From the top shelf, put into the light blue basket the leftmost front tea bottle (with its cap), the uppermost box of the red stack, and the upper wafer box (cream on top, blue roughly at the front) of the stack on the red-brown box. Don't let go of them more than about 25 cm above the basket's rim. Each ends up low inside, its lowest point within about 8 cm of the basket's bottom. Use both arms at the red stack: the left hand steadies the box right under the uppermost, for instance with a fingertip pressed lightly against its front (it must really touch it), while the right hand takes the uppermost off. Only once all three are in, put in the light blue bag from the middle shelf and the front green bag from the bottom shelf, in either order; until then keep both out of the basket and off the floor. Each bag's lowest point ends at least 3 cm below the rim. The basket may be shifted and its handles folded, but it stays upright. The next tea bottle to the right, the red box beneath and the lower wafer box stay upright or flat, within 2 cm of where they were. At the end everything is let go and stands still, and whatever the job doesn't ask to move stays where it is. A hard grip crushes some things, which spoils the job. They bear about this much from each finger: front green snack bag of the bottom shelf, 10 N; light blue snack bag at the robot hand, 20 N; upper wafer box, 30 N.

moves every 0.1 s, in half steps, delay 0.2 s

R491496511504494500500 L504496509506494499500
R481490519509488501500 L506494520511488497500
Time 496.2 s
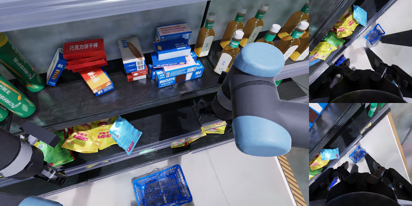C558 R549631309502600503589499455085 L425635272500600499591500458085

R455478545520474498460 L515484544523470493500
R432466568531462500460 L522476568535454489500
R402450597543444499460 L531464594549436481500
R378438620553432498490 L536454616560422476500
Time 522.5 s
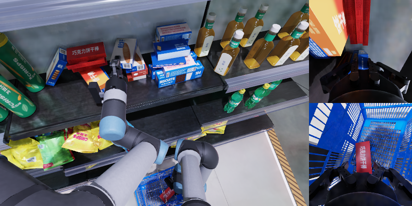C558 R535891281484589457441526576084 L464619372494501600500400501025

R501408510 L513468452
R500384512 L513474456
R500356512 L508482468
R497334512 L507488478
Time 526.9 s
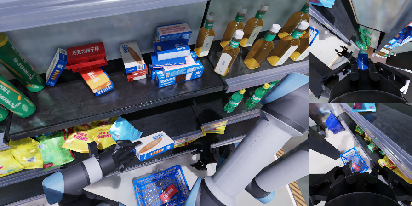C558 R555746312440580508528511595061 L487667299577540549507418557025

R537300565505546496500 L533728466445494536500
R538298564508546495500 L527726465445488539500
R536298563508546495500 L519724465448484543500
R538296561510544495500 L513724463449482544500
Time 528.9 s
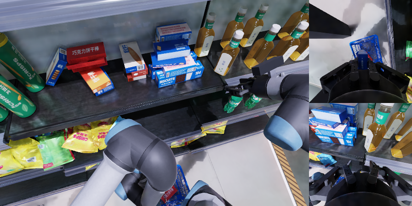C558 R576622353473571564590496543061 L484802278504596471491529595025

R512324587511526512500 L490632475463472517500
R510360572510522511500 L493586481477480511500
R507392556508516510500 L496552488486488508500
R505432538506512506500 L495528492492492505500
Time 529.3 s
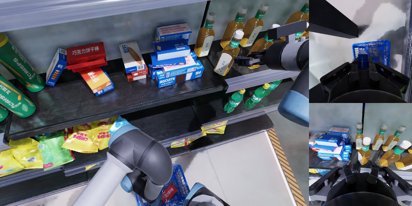C558 R578600363477567571595498532061 L483821275502589455476544586025

R504460524502506504500 L496514495496496502500
R503480514 L498506496
R503492507 L498504496
R504498505 L498502496
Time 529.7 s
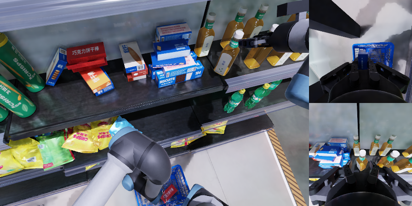C558 R578592368479564574596500528061 L483825274502588453473546584025

R502500504
hold
hold
hold
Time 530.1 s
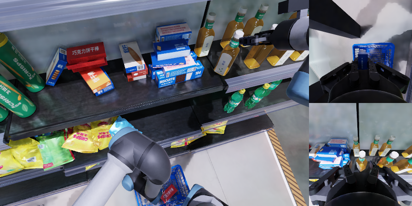C558 R578591368479564573596500528061 L482825274502588452472546584025

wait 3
R500504504 L501510498
R499510509 L504520498
R498524522 L506550494
R497536536 L509576489500502500500
R495548549 L512606484
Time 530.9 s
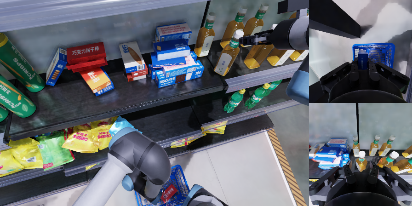C558 R578592369479565573596500528061 L482827273502588452472546584025

R493556557 L515628479
R490558562 L518644476
R488560561 L519652474
R487554555 L520656472
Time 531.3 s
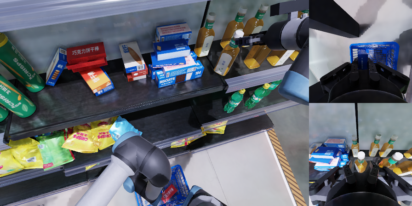C558 R578597375479565573596500528061 L483839271501588452472547584025

R487548551 L520658472
R488538538 L519648474
R492530528 L518640476
R494520517500500500460 L515622479
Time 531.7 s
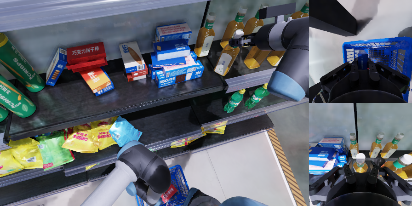C558 R576603382479565573596500528061 L486858268501588452473546584025

R496512510500500500460 L514606481
R497508505500500500460 L512584484
R499506502 L508568486
R499504502500500500460 L506548490
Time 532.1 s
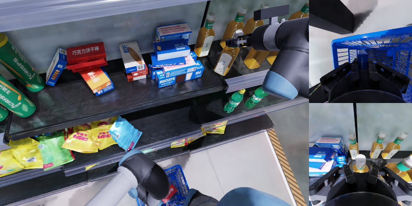C558 R576605384479565573596500528040 L487873266501588452473546584025

R500504500500500500468 L507534493
R500502500500500500475 L505520496500502500527
R500500500500500500475 L504512498500502500527
R501490498500500500475 L503506499500500500527
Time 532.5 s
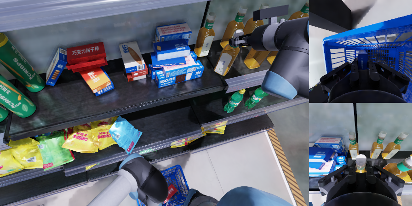C558 R575605384479564573596500528025 L488878265501588452473546584025

R501482498 L503502499500500500527
R504470486 L502492501500500500516
R508458476 L501482503
R512452462 L497460508
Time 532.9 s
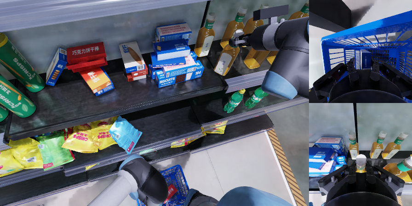C558 R575605384479565573596500528024 L488878264501588452473546584052

R513448452 L497440512
R513454452 L493410519
R513462456 L491386525
R508472468 L487358532
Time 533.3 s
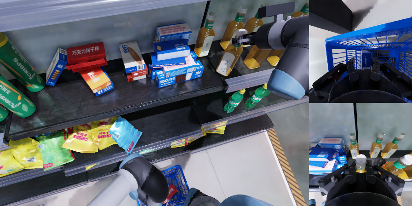C558 R577601379479565573596501528024 L487874265501588452473547584052

R505480480 L485334535
R503484488 L481316538
R501488494 L480302539
R500488496 L478308538
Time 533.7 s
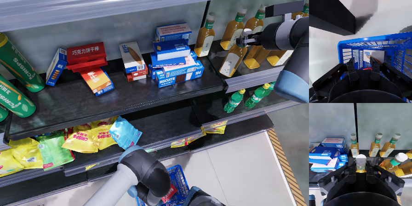C558 R578598376479565573596500528024 L486857268501587452473547584052

R500490496 L480316537
R499490497 L484350530
R499492497 L487382525
R500494500 L491422518
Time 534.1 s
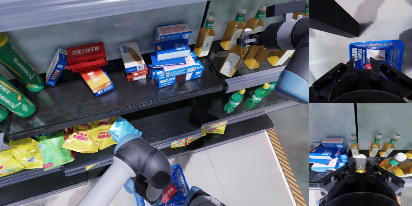C558 R578598376479565573596500528024 L483835272501588452473547584052

L494452513
L497472508
L499484506
L498490503
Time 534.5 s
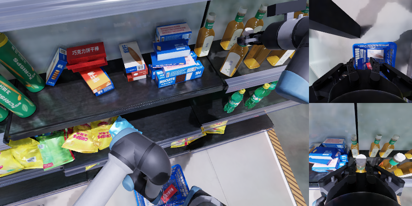C558 R578597375479564573596500528024 L482826273501588452473547584052

L499496502
hold
hold
L500504500
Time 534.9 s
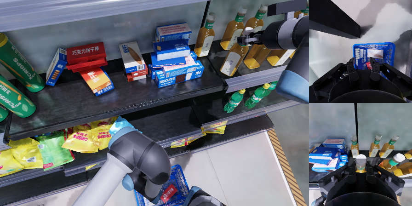C558 R578597375479564574596500528024 L482824274501588452473546584052

L500504500
L500504500
L500504500
L501504498
L499504497
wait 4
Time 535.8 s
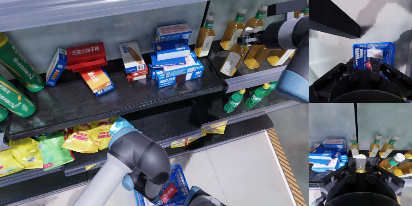C558 R578597376479564573596500528024 L482825274501588452473546584052

hold
R500498486 L498486503504506498500
R499496471 L496472507509510494500
R496498431500494500490 L488434519518524486522
R494498395500490500490 L484400530530538478522
R488520356500484500490 L474360542543552473522
R483540330500480500490 L465330553552562466522
R473584330500474500490 L455310564560568464512
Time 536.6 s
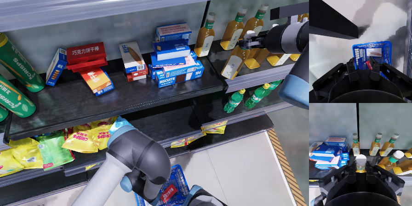C558 R578597367477565573595500530024 L481817276502591459485540590062

R465620337500470500490 L450298573563570464500
R457658368500466500490 L443294580567572464500
R453686393501462503490 L437292586569570465500
R451706420501460503490 L432296590571570469500
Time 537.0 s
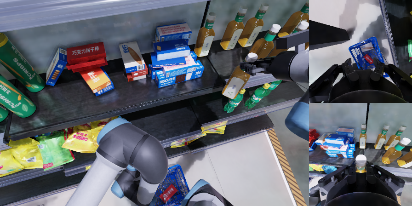C558 R575607347469565569591499541024 L476795284509598481517517597074

R449720438501456503490 L428298594573568470500
R446730450502454501490 L424304596576568472500
R445738456502452501490 L421306601579566471500
R443744460502450501490 L417310606585568473500
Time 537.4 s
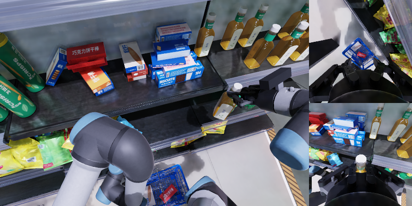C558 R568636337456565562581500558024 L467769296523597509547481586074

R443748460501448503490 L413314611591570474500
R441750459501446503490 L409322616597572476500
R440752456499446502490 L406332618604574477500
R441754451499444502490 L408350615608574478500
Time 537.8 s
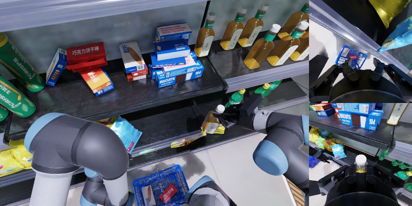C558 R563662333445565553569500572024 L458750307538587530563451561074

R439754446499444502490 L411366609610572479500
R441752440499444502490 L420390591603566482500
R440750434499444502490 L429410573595560484500
R440746430499446502490 L442434551577548486500
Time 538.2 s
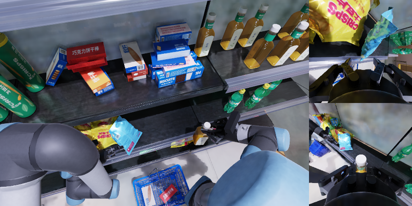C558 R557692328434565538550500586024 L448733321559564549568428513074

R439742427501448503490 L455452535560538490500
R442734426501452503490 L468470520539524494500
R442726426502456501490 L481484512524514496500
R445718426500460500490 L490492505513506498500
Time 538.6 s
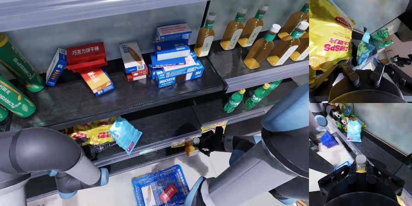C558 R550722321427565523530500595024 L442725328572545553563426477074

R447714427500462500490 L493496503506502499500
R447710427499464502490 L496498500
R447708427499466502490
R445704429499468502490
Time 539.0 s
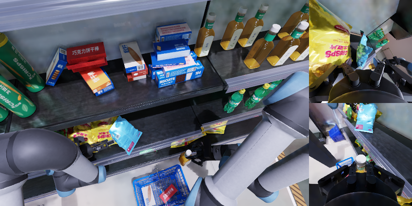C558 R544748313425565511514500599024 L441724328574541553562426472074

R445702429499470502490
R446700431499472502490
R445696433499474502490
R445696437500474500490
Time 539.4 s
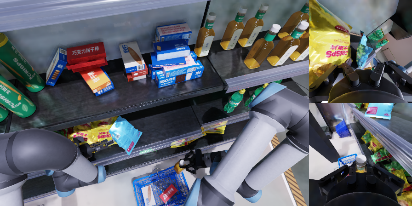C558 R539773305424565500500500600024 L440724328574541554561426472074

R444694439500476500490
R445682445500478500490
R447672448499480502490
R455638458499484502490
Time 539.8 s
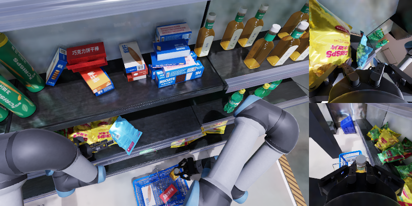C558 R533796298424565493490500600024 L440724328574541554561426472074

R464608466499488502490
R475570475499492502490
R484540483
R490520489
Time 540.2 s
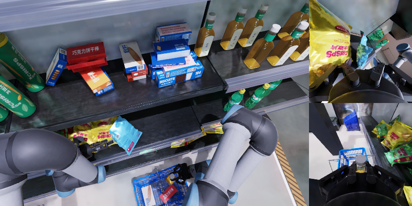C558 R528813294425565488484500599024 L440724328574541554562426472074

R494508491
R494504494
R496500495
R496500495
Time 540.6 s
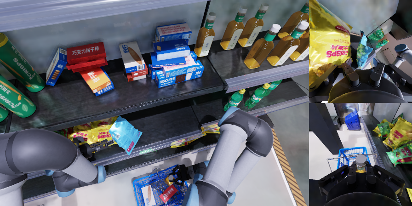C558 R527815294425565487483499599024 L440724328574541554562426472074

R498498496
hold
hold
hold
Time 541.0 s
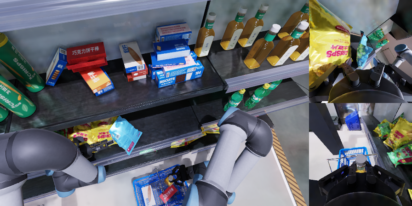C558 R527815293424564487483500598024 L440724328574541554562426472074

hold
R497510501 L506504506
R494520499 L511506509
R485550498 L525516520
R476576497 L538524530
R467606496 L550532541
R460626496 L559538546
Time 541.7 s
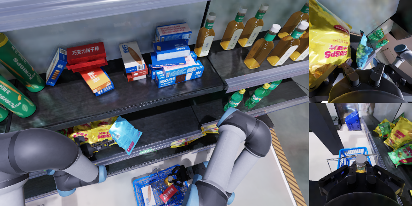C558 R525819292424564486483500598024 L442725329574541553561426472074

R455642493 L559538546
R452650494 L556536542
R450654493 L547530534
R450654493 L537524528
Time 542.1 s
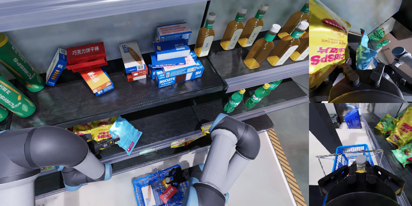C558 R520836291424564486483500598024 L450730335574541553562426472074

R452646494 L526518519
R455640493 L516512512
R459622494 L507508507502500501472
R464608494 L502506504502500501472
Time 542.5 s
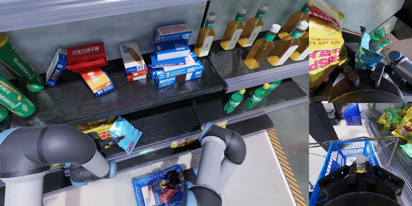C558 R515852291424564487483500598024 L453731338574541553561426472074

R470588495 L501504503502500501472
R476572497 L499504502
R482552498 L500502500500500500483
R488536500 L500498500
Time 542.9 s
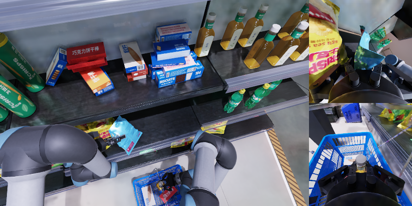C558 R510864290424564486483500598024 L454732338574541554562427471049

R492522502501500498533 L501488498
R496512502501500498533 L500478496
R498506503500500500533 L496462491
R500504504500500500533 L492448486
